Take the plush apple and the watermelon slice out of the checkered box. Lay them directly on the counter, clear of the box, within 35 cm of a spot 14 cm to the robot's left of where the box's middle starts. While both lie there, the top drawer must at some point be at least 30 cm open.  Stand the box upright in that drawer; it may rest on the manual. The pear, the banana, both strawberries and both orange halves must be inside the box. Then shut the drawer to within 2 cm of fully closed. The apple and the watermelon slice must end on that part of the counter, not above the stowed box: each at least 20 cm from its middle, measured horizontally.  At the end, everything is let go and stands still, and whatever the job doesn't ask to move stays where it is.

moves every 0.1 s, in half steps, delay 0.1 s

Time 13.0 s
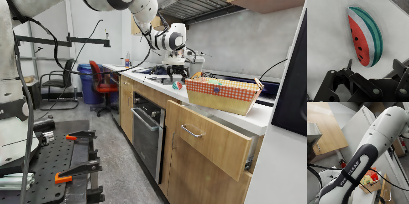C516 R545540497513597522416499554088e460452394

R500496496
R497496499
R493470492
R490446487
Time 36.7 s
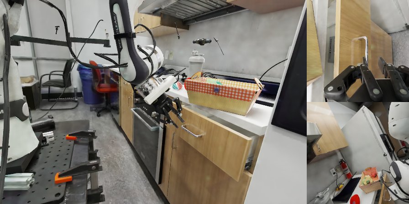C516 R533567396569572487429561465032e454420364

hold
R511510499
R521520497
R534532495
R545544497
R551556501
R555564503
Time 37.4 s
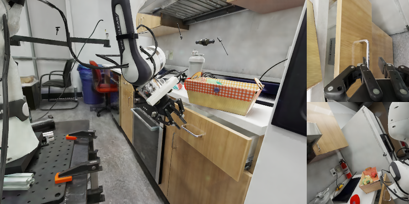C516 R536568394569571486430562464032e456421363

R545560506
R537552509
R525540511504500502468
R516528512503500501468
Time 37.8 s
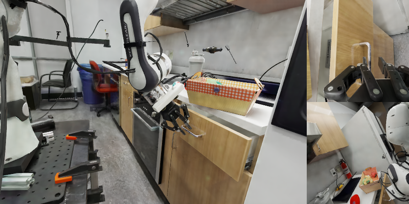C516 R541573393569571486429561464030e461425364

R511522512504500500472
R509518511503500501482
R501524506504502502492
R501524506502502503492
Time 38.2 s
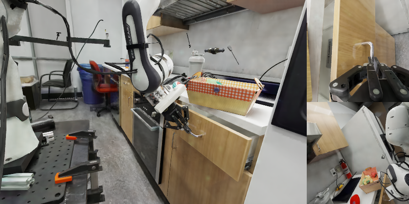C516 R543573394569571487430562464009e462426364

R501524506502502503492
R501524506
R501524506
R501524506
R501524506
R491522501
R479520496
R452518481
R427518468
R408516460500502504492
R391516450498502508492
R380516444497502506492
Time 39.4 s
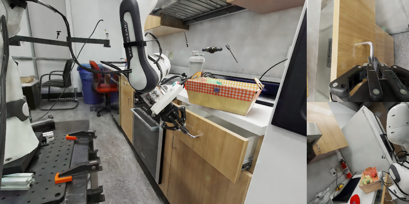C516 R538573392569571488430562465009e460424363

R377516442495502507492
R400516454496502505492
R400516454496504505492
R401516453496502505492
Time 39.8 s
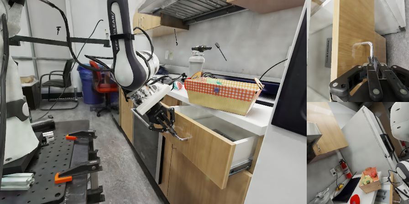C516 R525573385567573488428560464008e455420361

R396516451496502505492
R414516459496502505492
R408516456496502505492
R404516453496502505492
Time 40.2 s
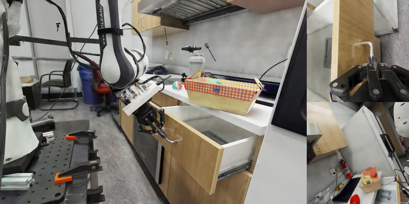C516 R515573380566574487427558464008e451416360

R398516450496502505492
R413516457496502505492
R408516456496502505492
R403516452496502505492
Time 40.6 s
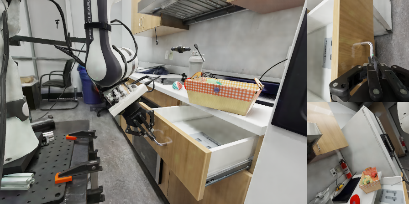C516 R504573375564575486426556464008e448414359

R397516448496502505492
R413516457496500505492
R411516457496500505492
R411516457496500505492
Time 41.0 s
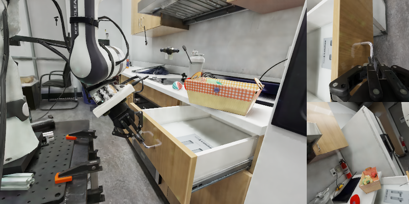C516 R494573370563576485425555463008e444411358

R425516462
R435516468
R454516476497502502524
R469516483497502502524
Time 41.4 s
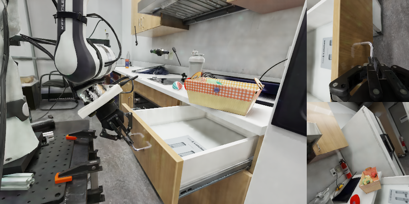C516 R486573366562577485424554463009e441410357

R481516490498502501522
R494512497499502498513
R501508502
R506508503
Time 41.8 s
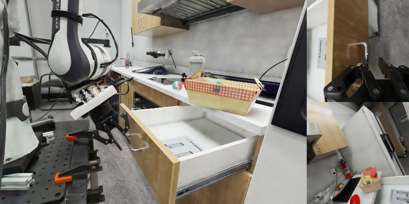C516 R482574364561578484423552463032e441410357

R506508503
R505506504
R505506504
R504504502
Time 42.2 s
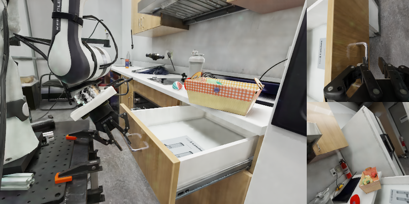C516 R482575364562577484424553463032e442410358

hold
hold
R496486505
R491474508
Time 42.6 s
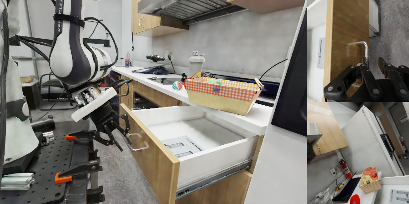C516 R482576364562577484424553463032e443411358

R488442516494500510500
R489412520490498519500
R497382523484496532500
R510362522483494539500
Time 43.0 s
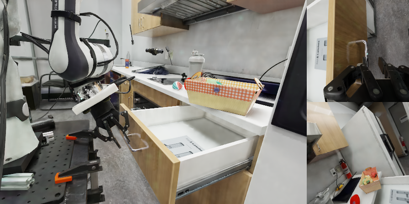C516 R481572366556580479420546463032e438408356

R518352515482492545500e299446406
R519348512481492552500e303460405
R512378509487492542500e339474424
R505404513494490533500e372482437
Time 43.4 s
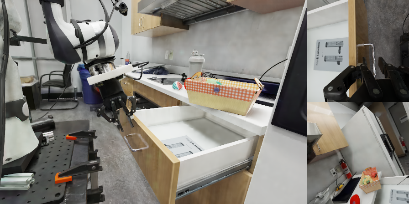C516 R483559367542585468413529461032e421402349

R498428517502488524500e400490451
R496450514504488511500
R495470503502490503500
R494482501503492501500
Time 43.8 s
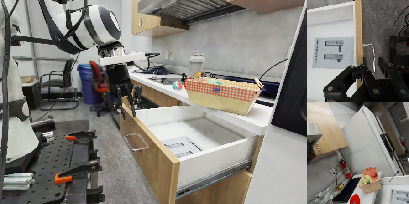C516 R484550369532589467410517459032e410400344

R497484502503494501500
R500484504503494501500
R500484504503494498500
R500486504
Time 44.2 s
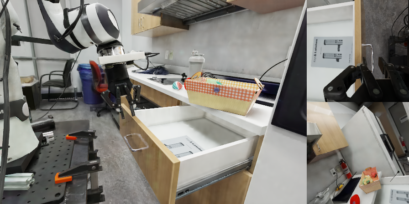C516 R483549368532589468411516457032e409400343

R499492503
hold
hold
R500504504
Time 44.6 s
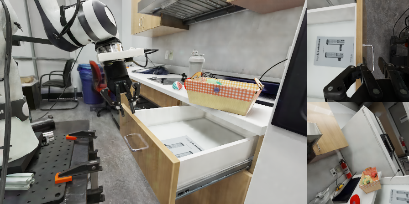C516 R483547368534589469412518456032e406400342

R500506504
R502506503
R501506502
R501506502
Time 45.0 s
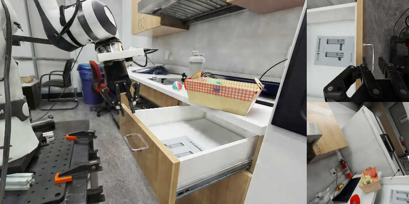C516 R483547369534589470412518456032e405400341

R500506500
R502504499
R502504499
R504502500
R504500500
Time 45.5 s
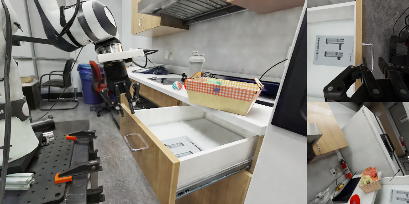C516 R483548369533589470412517456032e406400342

R505498501
R507498500
R505498501
R504500500
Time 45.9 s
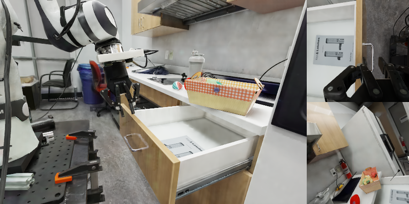C516 R483548369533589470412518456032e406400342

hold
hold
hold
hold
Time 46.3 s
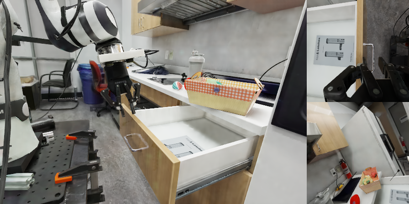C516 R484548369533589470412517456032e407400342

hold
R535476510504496502512
R574454520507488505512
R609432530511482507509
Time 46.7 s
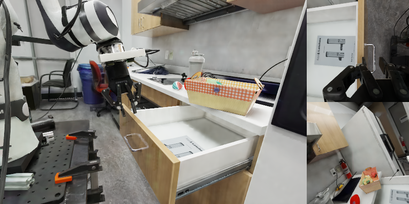C516 R486547369533589470412518455040e407400342

R626420534512478509500
R630416538513474511500
R628418542513472511500
R625422549512472514500
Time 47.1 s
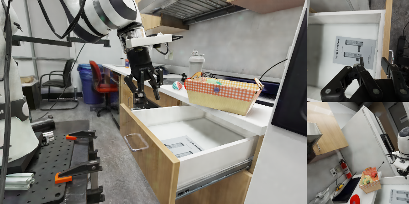C516 R505535373534592479416519449045e408400340

R623426554512472514500
R624428556512470514500
R624428556511470515500
R623428554509470516500
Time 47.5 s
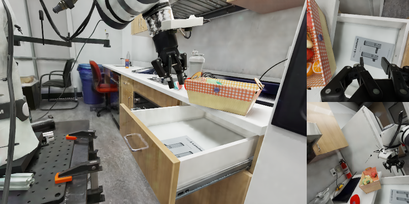C516 R525522378533594491423522440045e414400340

R623426554509470516500
R623426558510470517500
R623426561512470516500
R584452554508476514500
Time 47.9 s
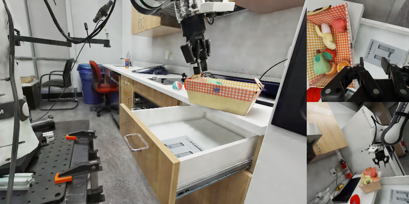C516 R545509382531595500429523433045e423402344

R545476546504482511500
R508498539501488511500
R489504534502490512500
R481500532504492511500
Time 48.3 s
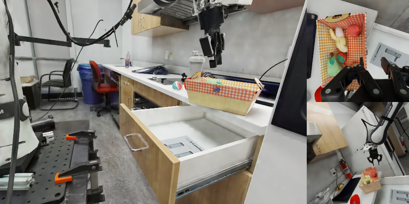C516 R556505384529596502433522429045e430404348

R478496531505492509500
R482494524504494507500
R486496515503496505500
R491498505
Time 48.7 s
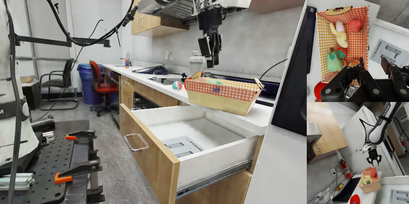C516 R554505388526597504435521427045e431404349

R496498498
R498498497
hold
hold
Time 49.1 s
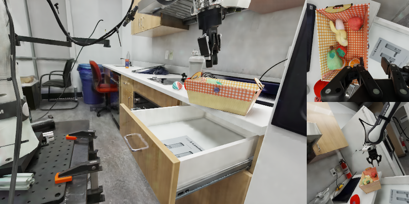C516 R554505388525597505435520427045e431404349

hold
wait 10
R502520503506500503500
R505538509514498508500
R514564513519496512500
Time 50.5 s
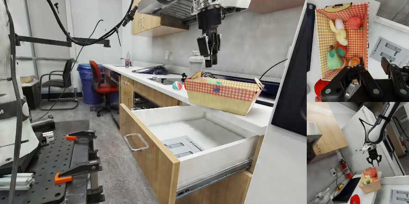C516 R553505389523597507434521428045e431404349

R525586511519494512500
R533584506515494510500
R541582507507496505500
R547576510
